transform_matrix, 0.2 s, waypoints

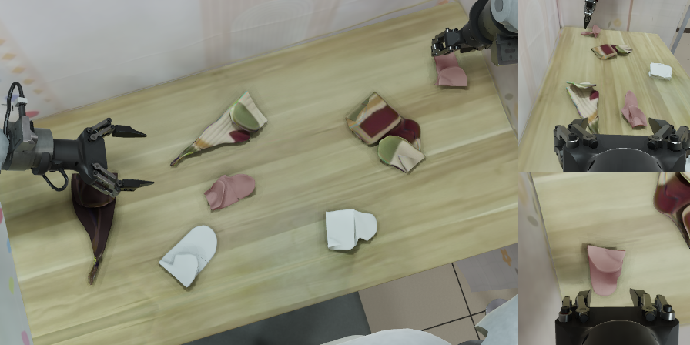R 513 -507 48, 17 4 -98, 13 99 6, 59. L 448 94 130, -15 -81 -56, -99 9 14, 89. Camera 143 -17 1210, 21 -6 -98, -28 -96 0
right matrix: -0.977 0.126 0.173 0.513 0.135 0.990 0.037 -0.507 -0.166 0.060 -0.984 0.048; gripper: 0.059
left matrix: 0.067 -0.986 -0.151 0.448 -0.578 0.085 -0.812 0.094 0.813 0.141 -0.564 0.130; gripper: 0.089

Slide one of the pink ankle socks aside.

right matrix: -0.979 0.124 0.161 0.510 0.131 0.991 0.032 -0.513 -0.155 0.052 -0.986 0.023; gripper: 0.058
left matrix: 0.064 -0.986 -0.153 0.448 -0.579 0.088 -0.810 0.093 0.813 0.140 -0.566 0.130
